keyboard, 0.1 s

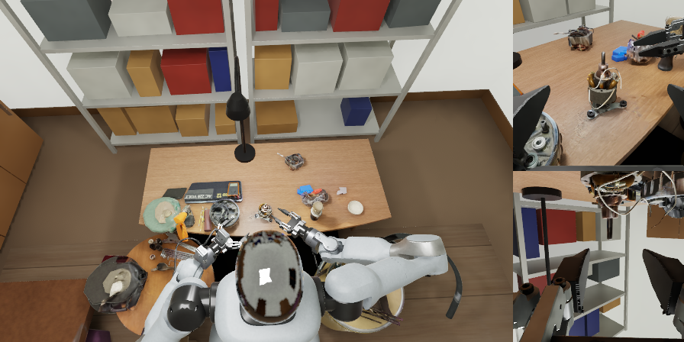R 79 1261 511, -73 23 64, -67 -2 -75, 46. L -79 1229 440, 67 21 71, 73 0 -68, 98. Camera 1556, -1 86 50, 100 1 0

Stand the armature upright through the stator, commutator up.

-
